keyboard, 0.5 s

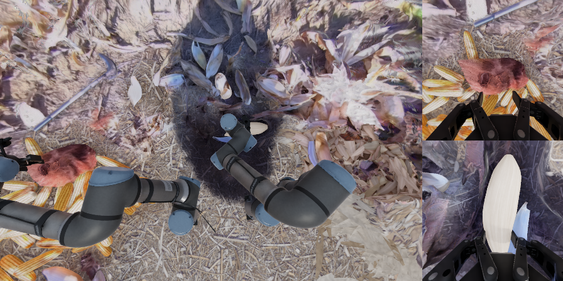R 193 1127 255, 25 96 7, 28 0 -96, 62. L -773 920 39, 0 100 0, 91 0 42, 74. Camera 1144, 4 98 17, 100 -4 0

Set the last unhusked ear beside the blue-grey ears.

R> a4 r17 s2 x40
